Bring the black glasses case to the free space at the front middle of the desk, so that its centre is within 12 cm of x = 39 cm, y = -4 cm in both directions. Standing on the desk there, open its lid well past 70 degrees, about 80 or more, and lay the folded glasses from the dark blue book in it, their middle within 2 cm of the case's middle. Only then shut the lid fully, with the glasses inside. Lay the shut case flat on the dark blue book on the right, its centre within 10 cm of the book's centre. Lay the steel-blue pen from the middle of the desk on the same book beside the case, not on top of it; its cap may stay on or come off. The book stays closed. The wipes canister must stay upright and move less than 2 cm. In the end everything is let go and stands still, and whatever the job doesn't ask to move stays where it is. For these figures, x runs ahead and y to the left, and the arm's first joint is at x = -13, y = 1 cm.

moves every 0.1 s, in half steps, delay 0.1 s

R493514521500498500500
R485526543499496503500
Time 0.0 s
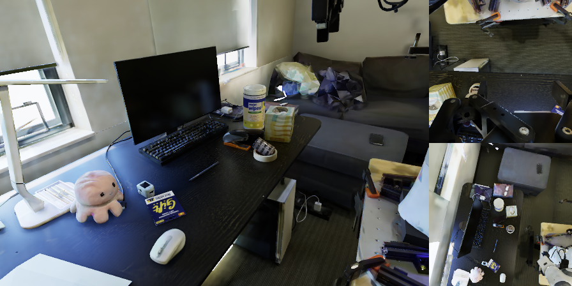C527 R561517397514599506443513419087e652458332

R477540567499492503500
R474548584499490503500
R472552594498490501500
R479538570500492500500
R480538572500492500500
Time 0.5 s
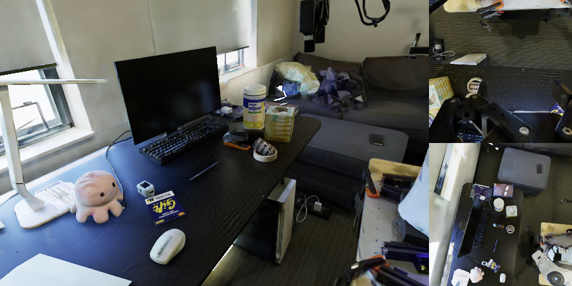C527 R557525408511599504446510416087e648454336

R478536578500490500500
R474540588501488502500
R480530574500492500500
R478532578500492500500
R474532584501490502500
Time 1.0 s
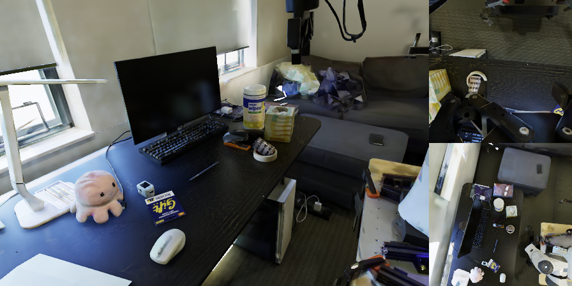C527 R553533419510599503450508414087e640450343

R470536594501488502500
R478526578502492499500
R478530582502492499500
R473532586502490499500
R471536596501488502500
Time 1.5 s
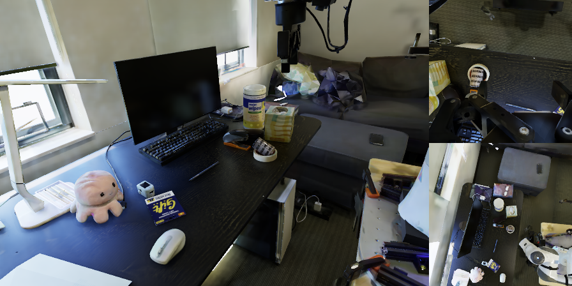C527 R549540430507600503454506412087e632447350

R477528580500490500500
R476530583500492500500
R470532586500490500500
R466538594501490502500
R472530576499492503500
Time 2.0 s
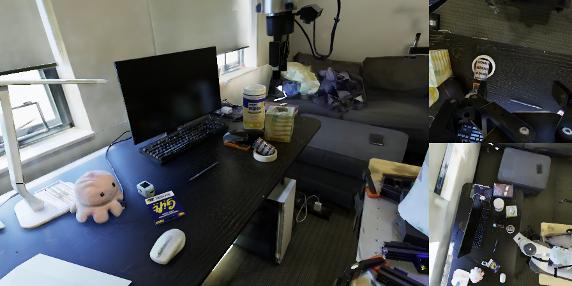C527 R546546441507600503458506410087e623446357

R470534579499492503500
R466536581497492504500
R461540590496490506500
R470530575497492504500
R468534580497492504500
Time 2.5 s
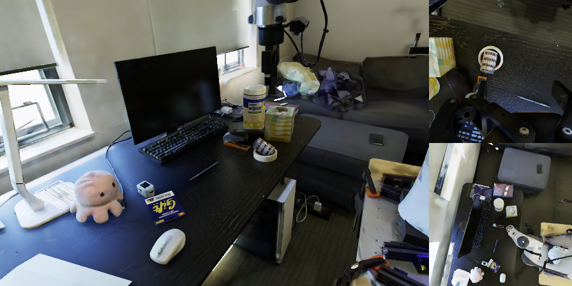C527 R542555455506600503463505407087e611447367

R464536582498492505500
R460542591498492505500
R468532576498494505500
R468538580497494504500
R464542582498492505500
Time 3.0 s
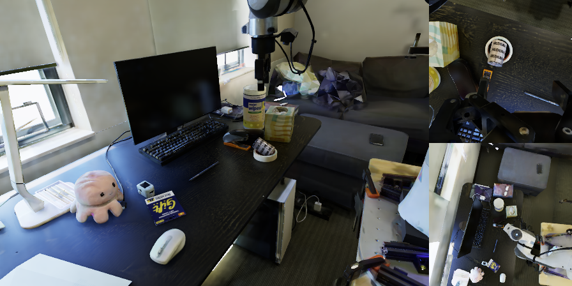C527 R538562466504600502466503406087e601450376

R461546590498492505500
R468538576500494504500
R469542577500494504500
R465546579500494504500
R461552585500492504500
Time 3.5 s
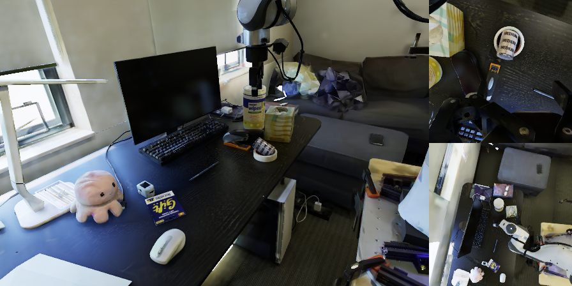C527 R534570476503600501469502405087e592455384

R466542572500494504500
R464548573500494504500
R461552575498494505500
R460558582499494507500
R464546568500496504500
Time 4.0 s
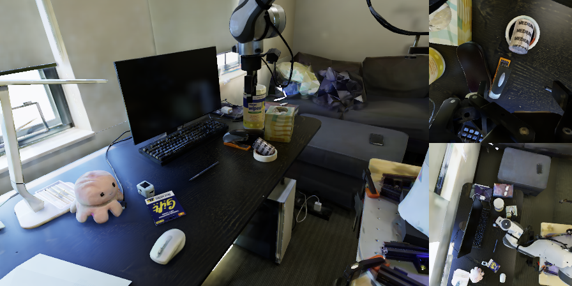C527 R530578486503600500472501404087e585462392

R465552570500496504500
R461558570500496504500
R458560574501496506500
R463550565501498506500
R464548560501498506500
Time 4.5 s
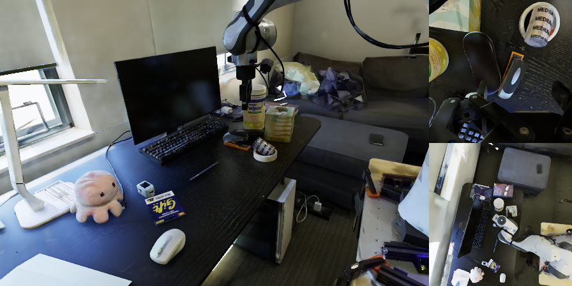C527 R527590496503600500473501404087e578472401

R468540553501498506500
R468534549501498506500
R473530544501498506500
R475524539501498506500
R476520534501498506500
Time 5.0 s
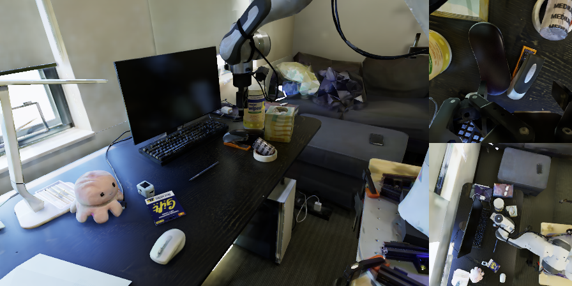C527 R524597502503600500473501404087e575479407

R477516531501498506500
R478512528499498507500
R478512528499498507500
R480512528499498507500
R483508524
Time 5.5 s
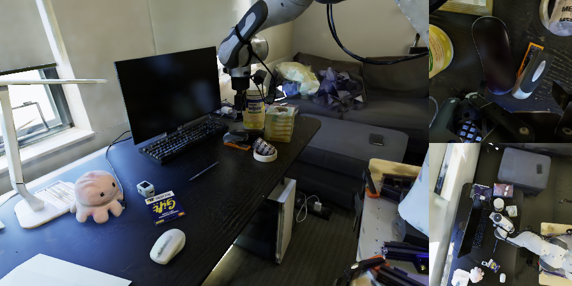C527 R523600505502600500474501404087e574483409

R485504519
R485500514
R486498511
R487496511
R487496511
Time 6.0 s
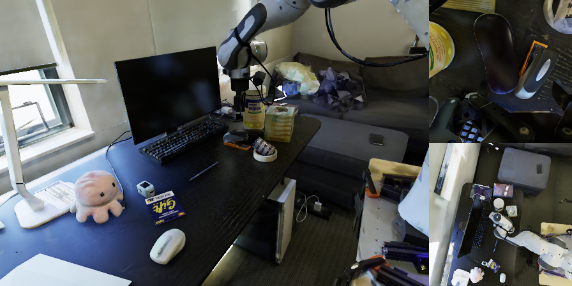C527 R522601506502600500474501403087e573485410

R492496511
R495498507
hold
hold
R500500496
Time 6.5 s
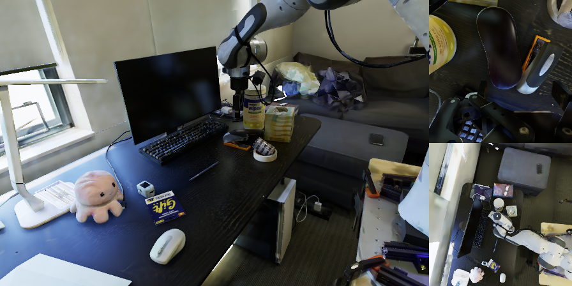C527 R520601507499600500474500403087e574486411

R500500496
R503498496
hold
hold
R522514500499496498500
R545528501499492498500
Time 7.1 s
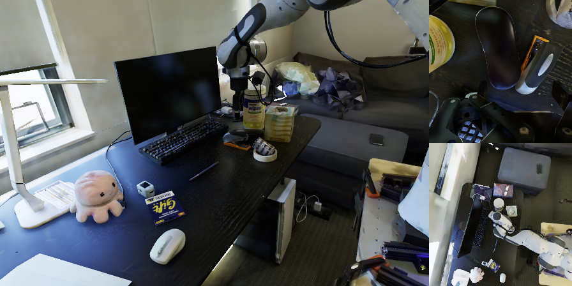C527 R521601507500600500475500403087e574486412

R567546501497488499500
R583556502498486501500
R564546500501488502500
R559548502502488504500
R555552500502486504500
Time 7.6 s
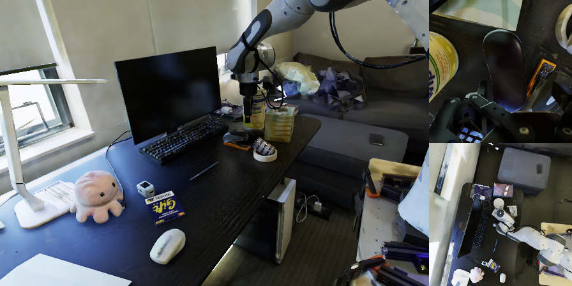C527 R533609508501600496482497402087e577488415

R540558505502484504500
R528564511502484504500
R510564515502486504500
R496564520504488503500
R489564519505492502500
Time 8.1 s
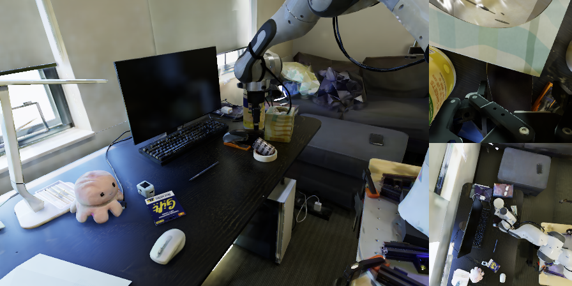C527 R539619508501600494491494401087e579491418

R489564519505494502500
R490560516505496502500
R492552515505498502500
R494534516506500504500
R494520516506500504500
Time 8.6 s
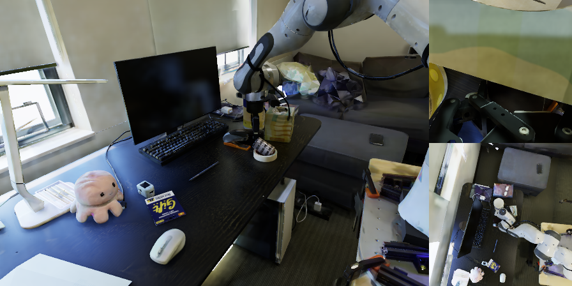C527 R538629509501600494493494400087e578498421

R494508514506500504500
R494502514505500502500
R495502512505498502467
R495504509505498502467
R497504508505500502471
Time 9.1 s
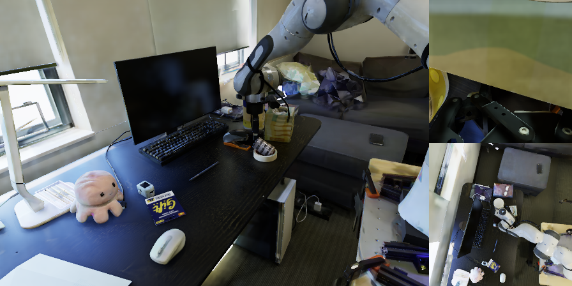C527 R538630510500600495493495400073e578499422

R500504504503500501481
R500504504503500501482
R500504504503500501482
R500504504503500501483
R500504504
R500504504
R500504504
R500504504
R499490507
R501476511
R501456515
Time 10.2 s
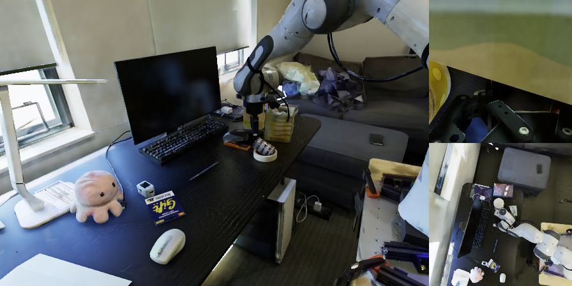C527 R538629511500600496493496400072e578499422

R503436516
R503442510
R506452499
R508466489
R510476484496498495490
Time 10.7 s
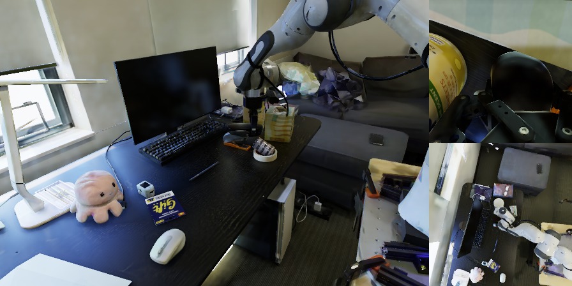C527 R537624515498600499493498400072e578498422

R510480484496498495490
R510480484496498495490
R511480486496498495490
R510482488
R509490491
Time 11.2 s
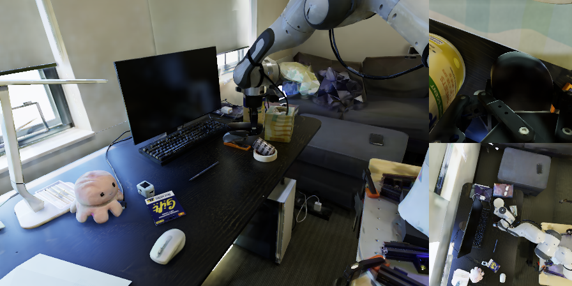C527 R537622514499600497493497400072e579497421

R508496494
R506502495
R504504498
hold
hold
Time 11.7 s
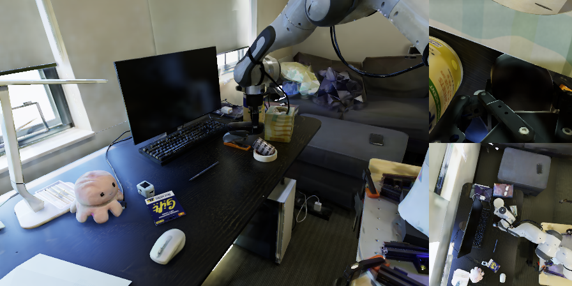C527 R538621512500600496494496400072e579495421

hold
R497500504
R497500504
R497500504
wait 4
R481474502503516501490
R465446501501528502490
R450422489500542500490
R442410473498548501490
R445418447496552502490
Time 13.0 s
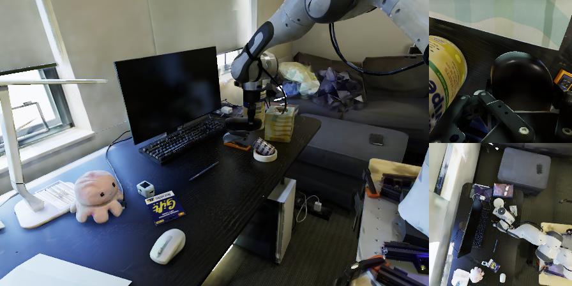C527 R532613513500600499477499403072e577491417

R451430426495554503490
R466452403493554503490
R480468390492552502490
R489480401493542503490
R492484402495540504490
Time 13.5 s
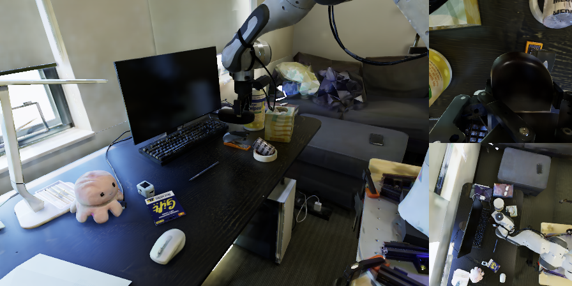C527 R524603500500600498449499414072e574482408

R494486401497540504490
R494486405497538504490
R491486400498540505490
R488484397498542505490
R491484404498538505490
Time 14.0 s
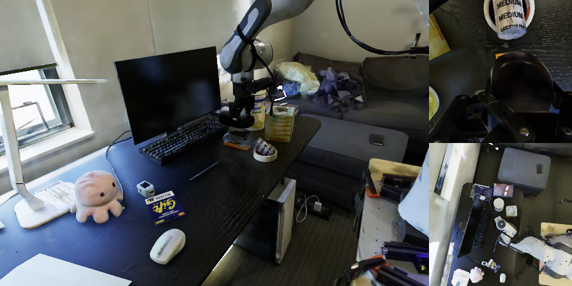C527 R522601484500600498430499429072e574473399

R492488402498536505490
R493490399498536505490
R492494397498536505490
R493502394500532504490
R495508393500530504490
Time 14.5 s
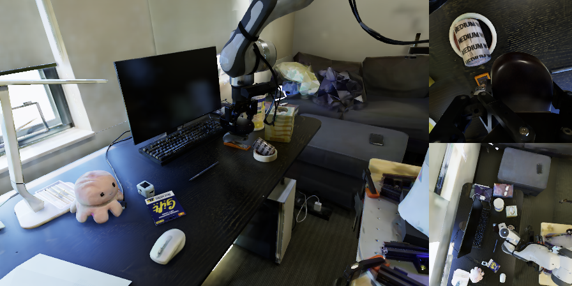C527 R519601467499600499416499445072e575466390

R497512397500526504490
R500520400498520505490
R504524403498516505490
R505526413497514504490
R505532413497510504490
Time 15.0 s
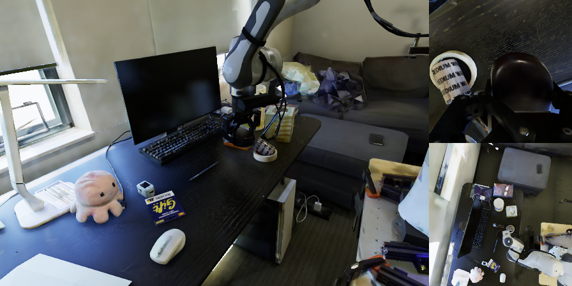C527 R519606450499600499411499455072e576463383

R502536412498506505490
R499536420498504505490
R501538420
R501540420
R500536427
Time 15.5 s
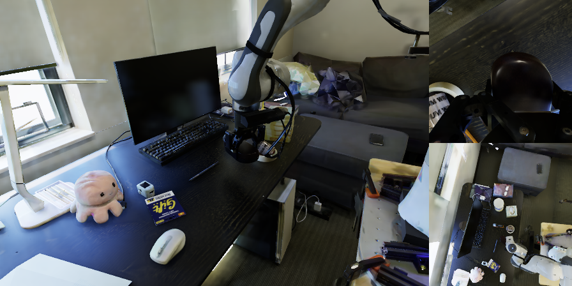C527 R520613435498600499410498456072e575462380

R499550443
R499564461
R498570481
R497572495
R495562504
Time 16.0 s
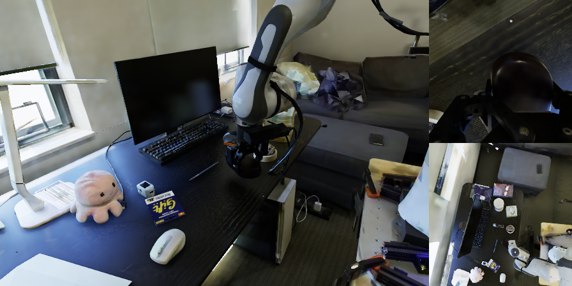C527 R521622426498600499410498457072e571464379

R494552510
R488542512
R486536513
R484528512
R485522510
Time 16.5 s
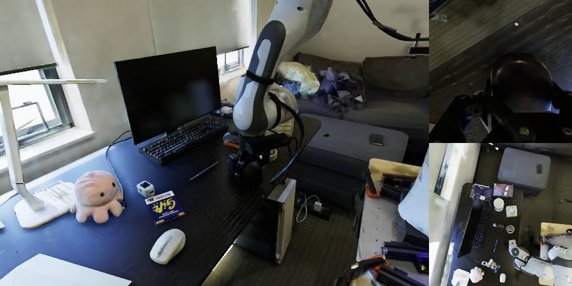C527 R522627425498600499409498458072e568468382

R485518510497500504515
R485514510497500504515
R485514510499500503515
R486514509499500503507
R490514507
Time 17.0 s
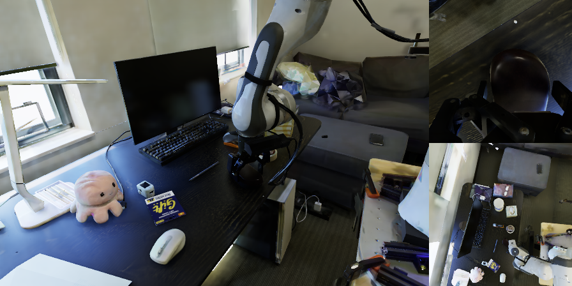C527 R520628426497600499409497458087e567469383

R494514505
R497510504
R498504501
hold
R499496498
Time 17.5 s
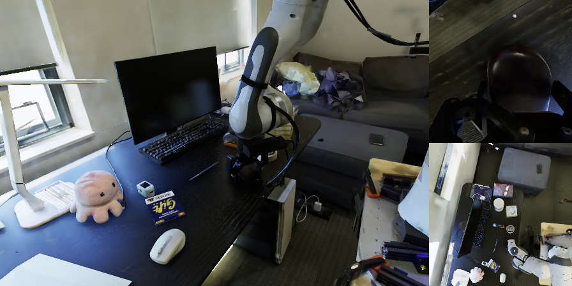C527 R520630427497600499409497458087e566471384

R501496497
R496490511508500503500
R491484522519500506500
R487482528523500507500
R494484525525500506500
R498486519522502505500
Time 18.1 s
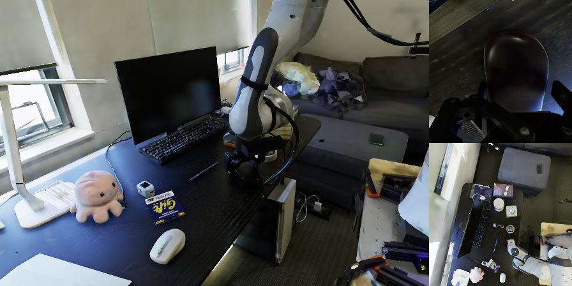C527 R516628432492599508410497457087e565471382

R505492511516502501500
R506492508513502500500
R505492511513504500500
R503492512514504502500
R502492513517504503500
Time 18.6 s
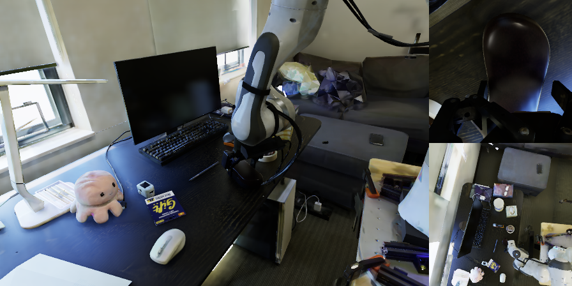C527 R515626434490598516410498456087e563471380

R503492510514502502500
R507496505512502501500
R509496500506502499500
R510498497
R510496497
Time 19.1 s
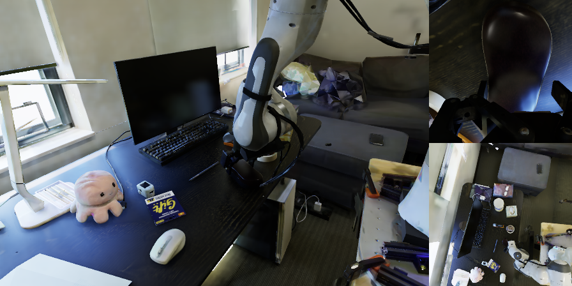C527 R514626436489597523410500456087e561472377

R509496496
R509498496
R508498494
R506498495
R504498498
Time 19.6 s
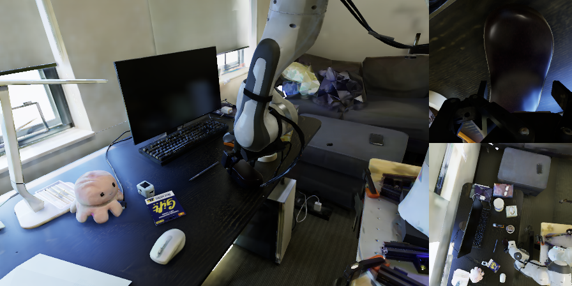C527 R515626436489597524409500458087e561472376

hold
hold
hold
hold
hold
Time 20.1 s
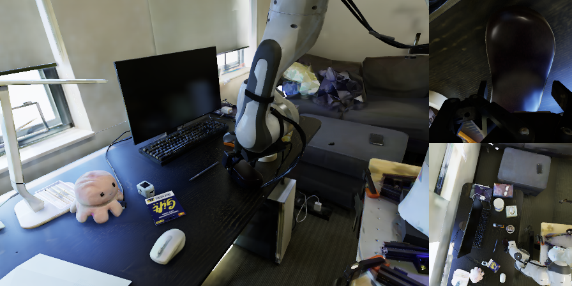C527 R515626436490597524410501457087e561472376

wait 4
R505496493498502501500
R514496487
R514496487
R510498488
R505498491501502502468
R499498494501502502468
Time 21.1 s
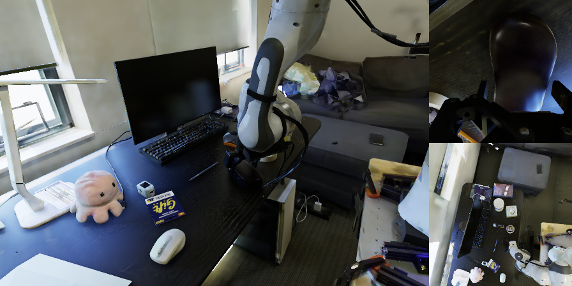C527 R517625435490597524409501458085e562471376

R499500494500502500471
R499500494498500501482
R499500494498500501489
R499500494498500501489
R500500496500500500489
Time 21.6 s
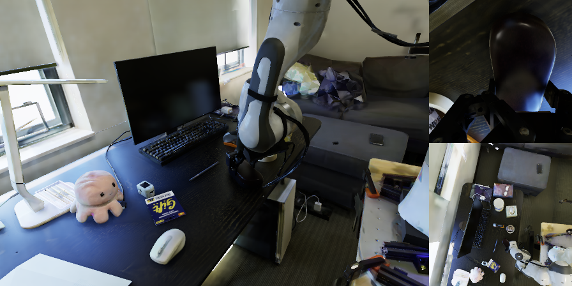C527 R517625435489597524409500458065e562471375

hold
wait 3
R500494500506500486490
R500488500512500474490
R497484499517502461490
R486484498523500456490
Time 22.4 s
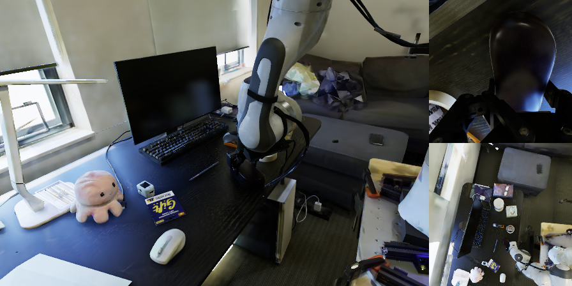C527 R519623433498597525409509459065e560472366

R475486508526500454490
R476488523529498450490
R478486537533498448490
R479484544535496448490
R476480543535496448490
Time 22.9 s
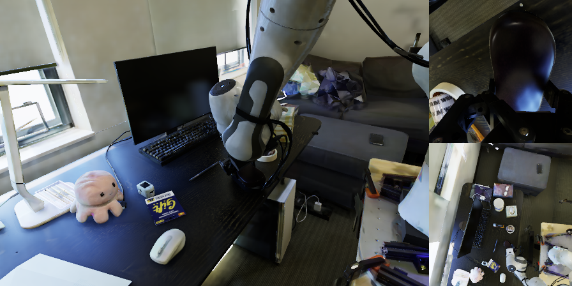C527 R518621429521592533415534461065e554479343

R475478539535496448490
R472476538535496448490
R470476535535496448490
R469474533536494447490
R468474531536494447490
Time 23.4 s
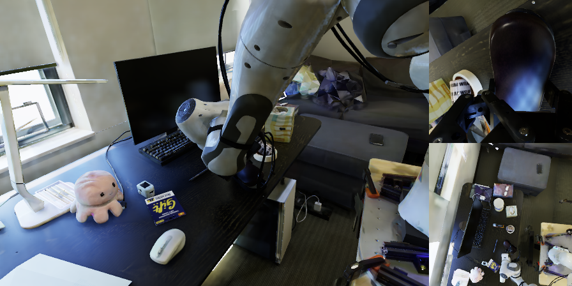C527 R517619429548575545431564467065e548494332

R467474532536494447490
R465474528536494447490
R464474526536494447490
R460474524535494448490
R459478520535494448490
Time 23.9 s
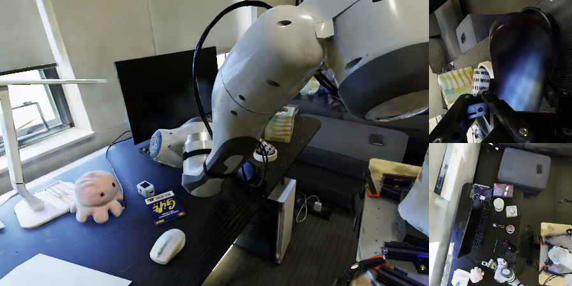C527 R516615429567550555454586477065e543510329

R458478518532494447490
R457480517532494447490
R456480515532494447490
R459486516525494461490
R463490516518494473490
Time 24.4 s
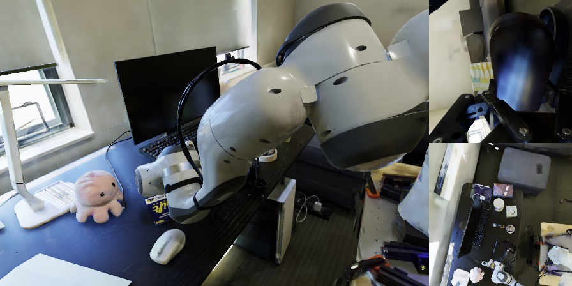C527 R513613429577522560480598490065e540525331

R469492513512494483490
R472488511508494489490
R474486510505494491490
R476486510505494493490
R479488508505496493522
